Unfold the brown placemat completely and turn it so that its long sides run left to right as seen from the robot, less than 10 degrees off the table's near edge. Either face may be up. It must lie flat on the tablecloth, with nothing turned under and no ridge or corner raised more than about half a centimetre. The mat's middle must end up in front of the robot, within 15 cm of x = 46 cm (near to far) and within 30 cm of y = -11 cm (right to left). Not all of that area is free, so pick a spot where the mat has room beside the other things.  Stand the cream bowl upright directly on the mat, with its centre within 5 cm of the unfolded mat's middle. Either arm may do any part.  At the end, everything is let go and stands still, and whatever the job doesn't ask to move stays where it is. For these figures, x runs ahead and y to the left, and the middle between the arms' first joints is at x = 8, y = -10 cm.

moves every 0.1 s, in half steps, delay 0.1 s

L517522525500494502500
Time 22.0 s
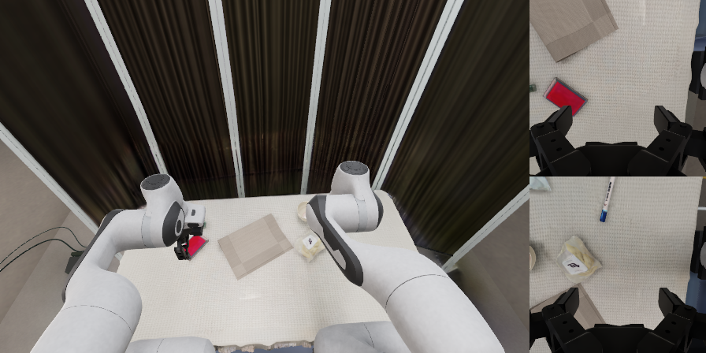C546 R551695365500600499506499400085e558611246 L427693356500600503505503400085e433611236

L533544552498488504500
L555574585496480508500
L574604611491476510500
L585620627488474507500
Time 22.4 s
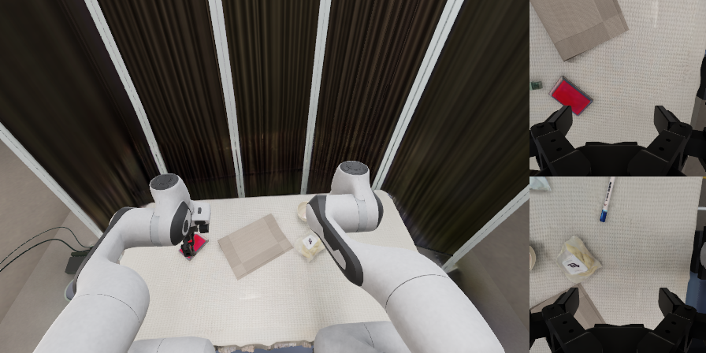C546 R551695365500600499506499400085e558611246 L431697362497600505512506401085e434609242

L586626639486472507500
L584624643486472507500
L576622647487472509500
L572620646489472509500
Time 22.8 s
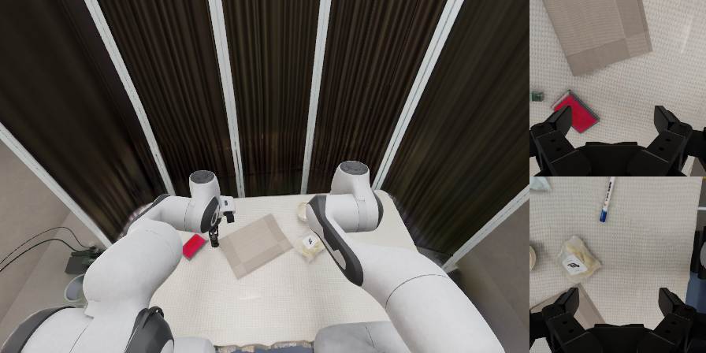C546 R551695365500600499506499400085e558611246 L444713378492600501526503403085e435604269

L572618646491472510500
L574618645491472510500
L576618645491472510500
L572610632492474508500
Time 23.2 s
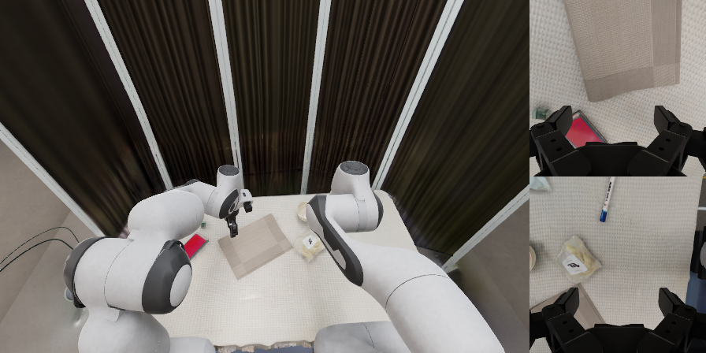C546 R551695365500600499506499400085e558611246 L454728397487599496540501408085e435608299

L565600616492476508500
L549578589492482508500
L532558570493486510500
L515534545496492508500
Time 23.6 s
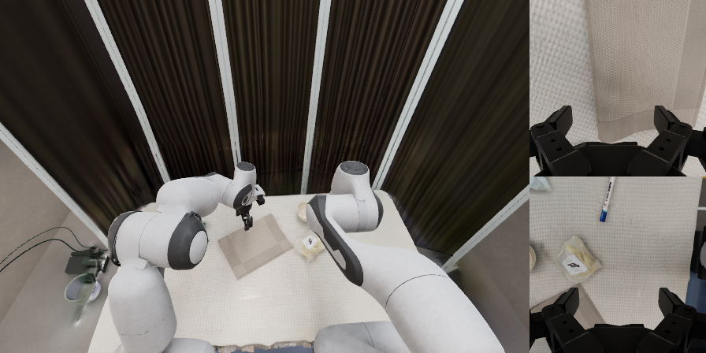C546 R551695365500600499506499400085e558611246 L465742412487599492550499413085e437618320

L502518528498496508500
L497508514500498508500
L494504508500500508500
L494506504498500506500
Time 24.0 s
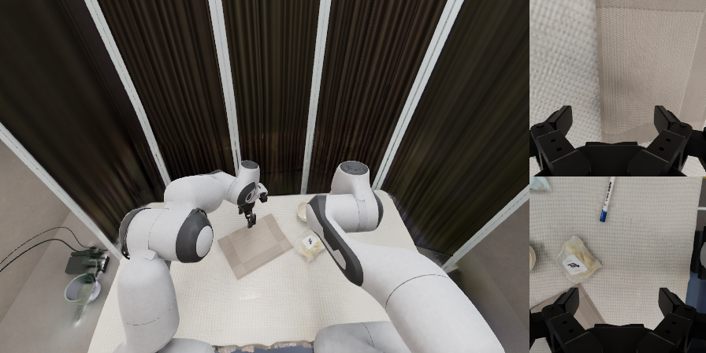C546 R551695365500600499506499400085e558611246 L466744416486599491552499414085e438623325

L494506502498500506500
L496506504
L500508504
L502508504
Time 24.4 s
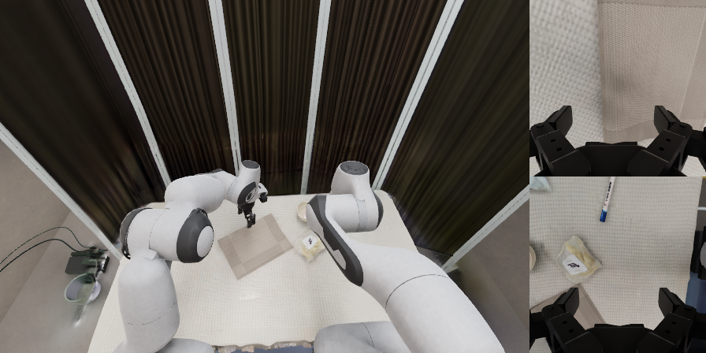C546 R551695365500600499506499400085e558611246 L466744416484598490552500415085e438623325

L502506502
hold
hold
hold
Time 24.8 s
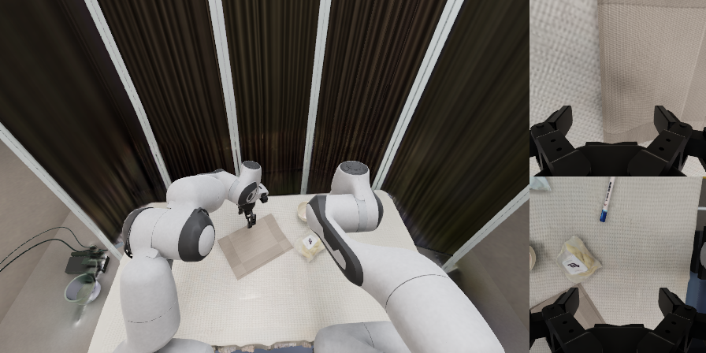C546 R551695365500600499506499400085e558611246 L466745417483598490552500415085e438624327

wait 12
L500526496
L502554494
L502556494
L504570496
L506572500
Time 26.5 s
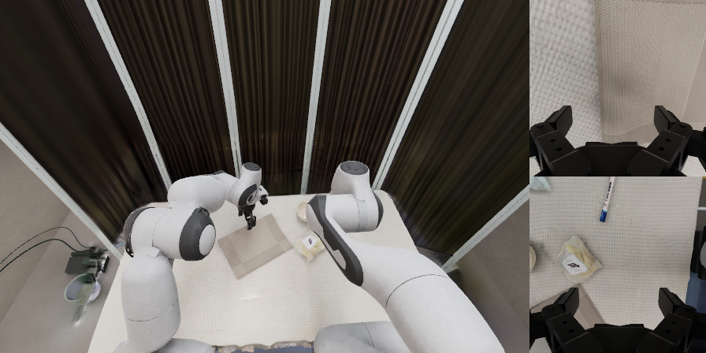C546 R551695365500600499506499400085e558611246 L466749416483598489552499414085e439625328

L506570502
L506564504
L506548504
L506540506
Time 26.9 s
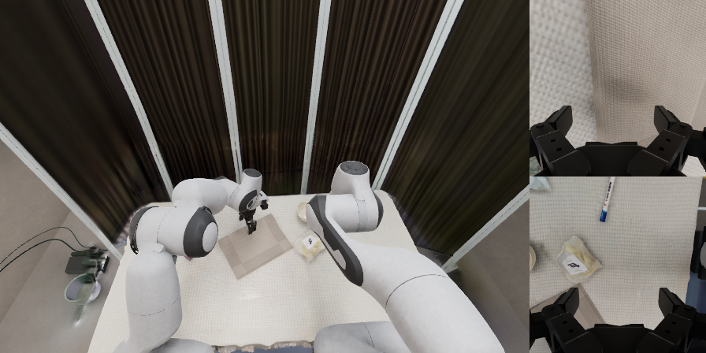C546 R551695365500600499506499400085e558611246 L466756415483598488552499414085e439628331

L504534506
L504534508
L504534508
L506532506
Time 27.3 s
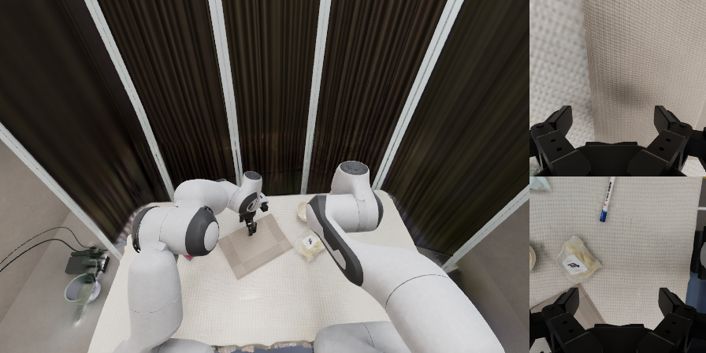C546 R551695365500600499506499400085e558611246 L466760415483598488552499414085e439630332

L506532506
L506534506
L506530508
L506526508
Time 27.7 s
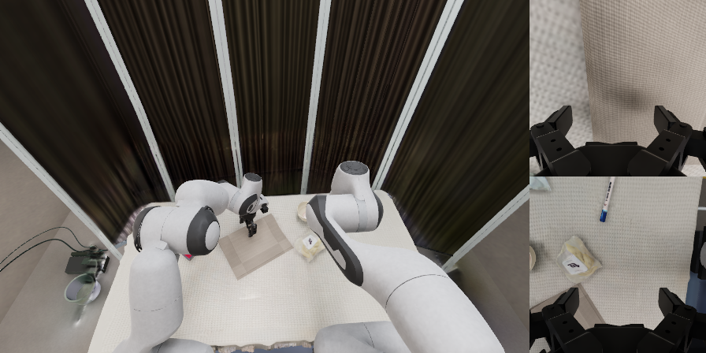C546 R551695365500600499506499400085e558611246 L466762415483598488552499414085e439630333

L506520508
L506518508504500498460
L505516510504500498460
L504514506504500498460
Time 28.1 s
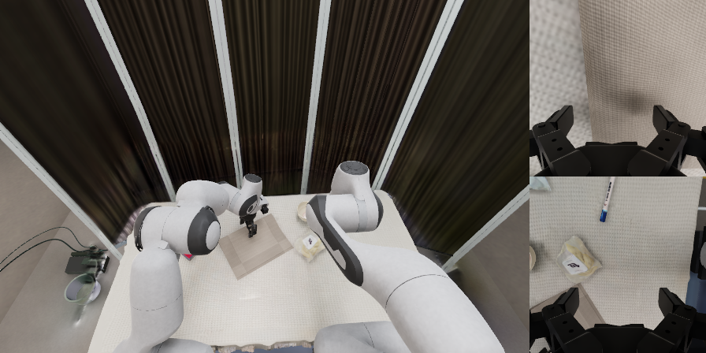C546 R551695365500600499506499400085e558611246 L466763415483598489552499414083e440631333

L502512504502500500460
L500506502502500500465
L502504498500500500477
L502502498500500500491
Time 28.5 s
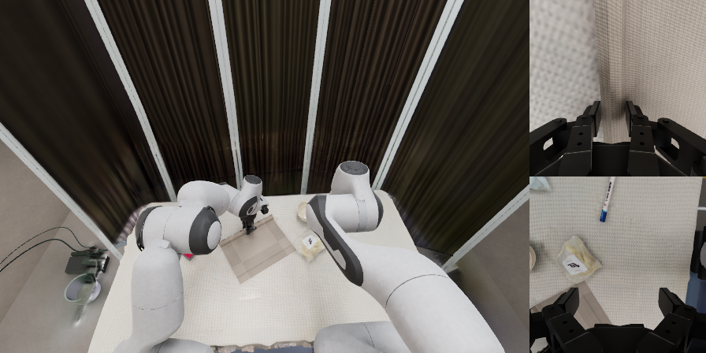C546 R551695365500600499506499400085e558611246 L466765416483598490552500414023e440632334

hold
hold
hold
hold
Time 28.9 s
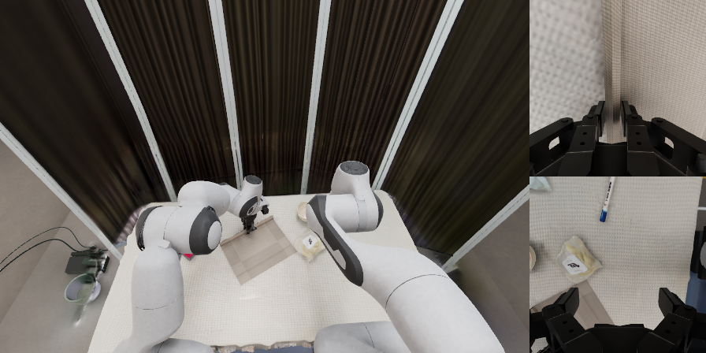C546 R551695365500600499506499400085e558611246 L466765416483598490552500414018e440632334

hold
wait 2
L498500500500500500540
L498500500500500500540
L498500500500500500540
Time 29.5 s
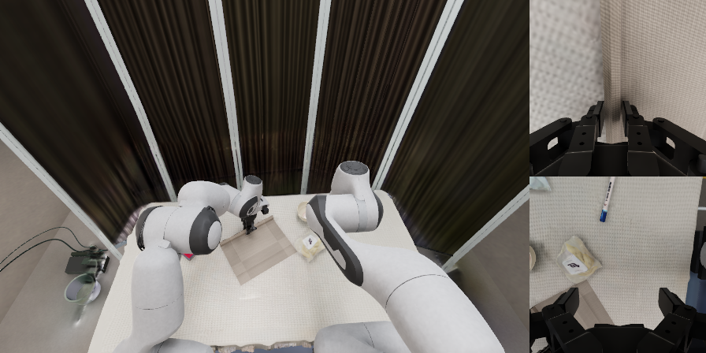C546 R551695365500600499506499400085e558611246 L466765416483598490552500414026e440632334

L500498500500500500540
L500498500500500500531
L500498500500500500519
L500498500500500500507
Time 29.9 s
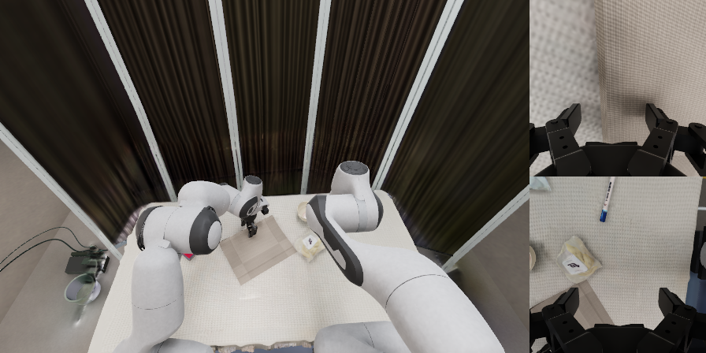C546 R551695365500600499506499400085e558611246 L466765416483598490552500414071e440632334

hold
hold
hold
hold
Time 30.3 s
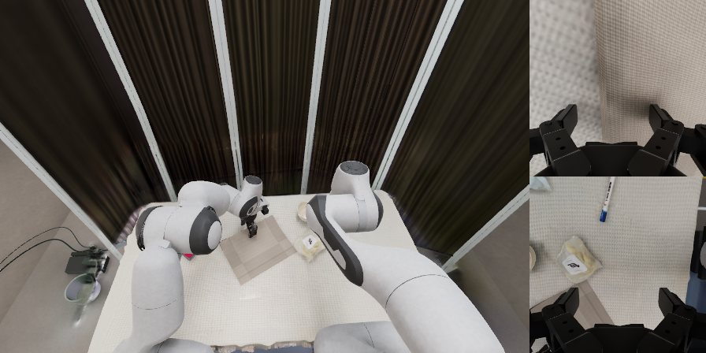C546 R551695365500600499506499400085e558611246 L466765416483598490552500414075e440632334

hold
hold
hold
L500498500500500500460
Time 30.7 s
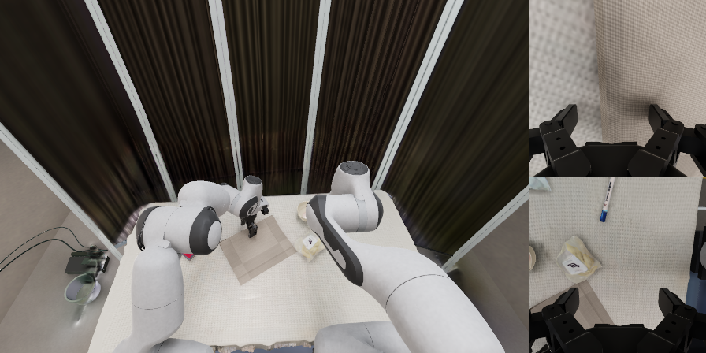C546 R551695365500600499506499400085e558611246 L466765416483598490552500414075e440632334

L500498500500500500460
L500498500500500500460
L500498500500500500460
L500498500500500500460
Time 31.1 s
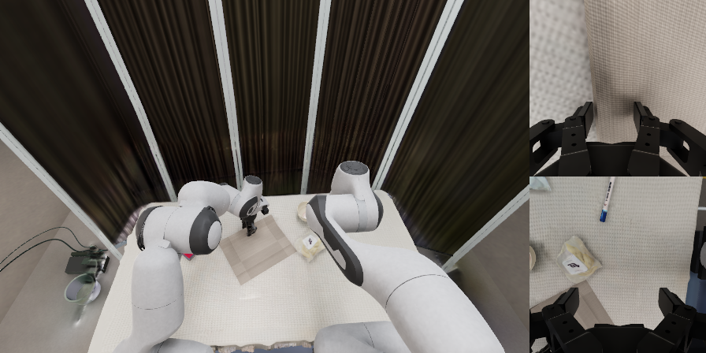C546 R551695365500600499506499400085e558611246 L466765416483598490552500414037e440632334

L500498500500500500469
L500498500500500500483
L500498500500500500486
L500498500500500500486
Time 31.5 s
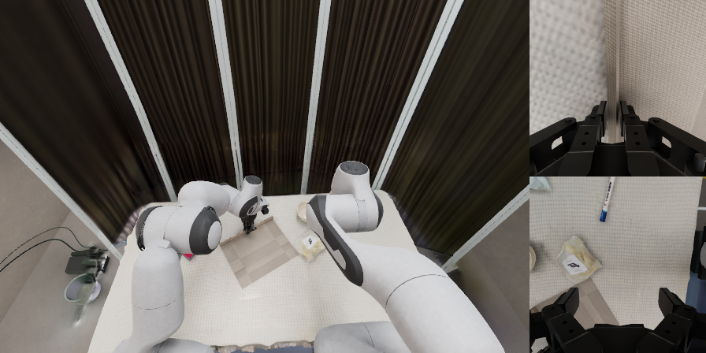C546 R551695365500600499506499400085e558611246 L466765416483598490552500414014e440632334

L500498500500500500486
hold
hold
hold
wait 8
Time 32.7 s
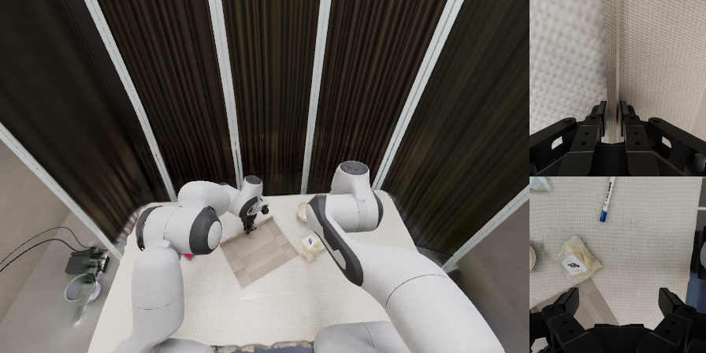C546 R551695365500600499506499400085e558611246 L466765416483598490552500414014e440632334

hold
hold
hold
hold
L498464496
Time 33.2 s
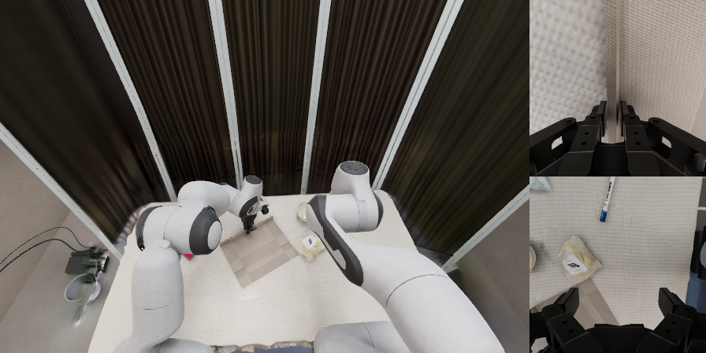C546 R551695365500600499506499400085e558611246 L466765416483598490552500414014e440632334

L496430494
L478396465498488500490
L460374434498478498490
L442370398496468496490
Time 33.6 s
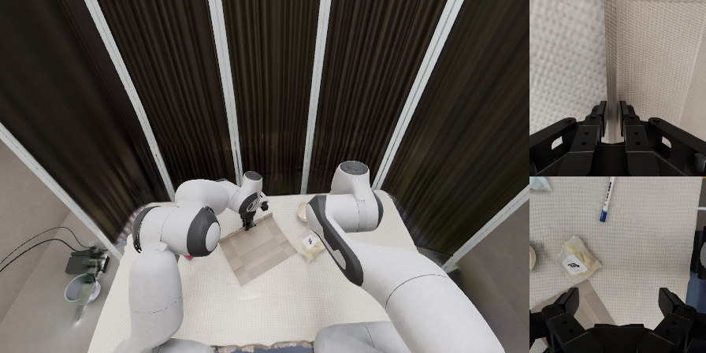C546 R551695365500600499506499400085e558611246 L465757416482598491553502415014e439628330

L429372372496462496490
L424378359496460496490
L424382355498458496490
L426390355498458496490
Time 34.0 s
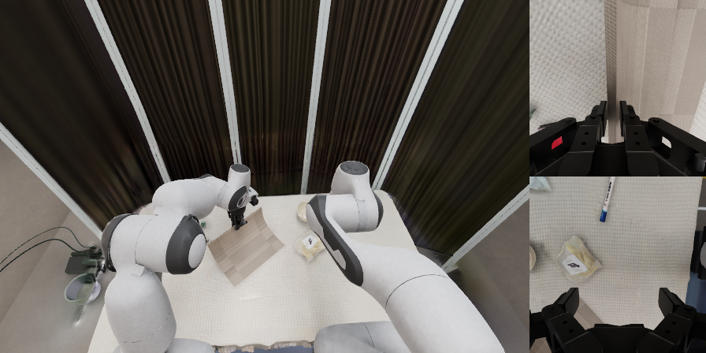C546 R551695365500600499506499400085e558611246 L455738403484598488567502426014e436614313

L428396356498456496490
L424408353498450496490
L423418351500444496490
L421428349502442494490
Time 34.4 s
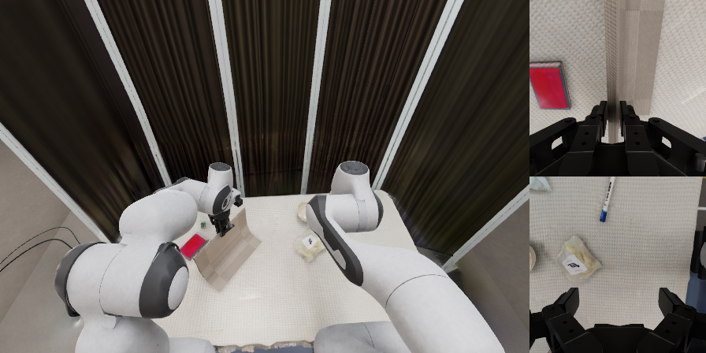C546 R551695365500600499506499400085e558611246 L443722385487598484582502443014e434605290

L421432349502440494490
L423434349502440494490
L425434349502440494490
L428436354504440494490
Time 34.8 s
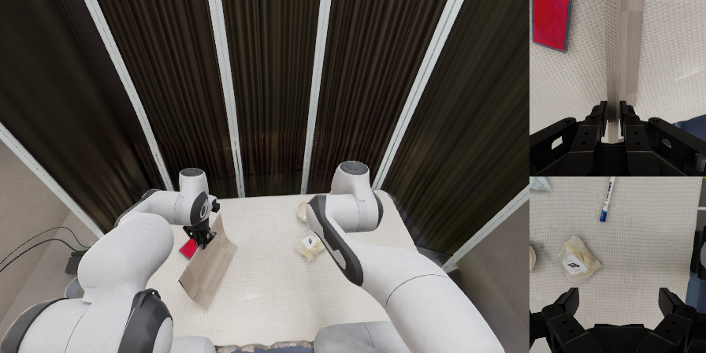C546 R551695365500600499506499400085e558611246 L429712364491598480595502470014e434603266

L432438358506440494490
L461460381506450492490
L490482405506460492490
L535520444506476492490
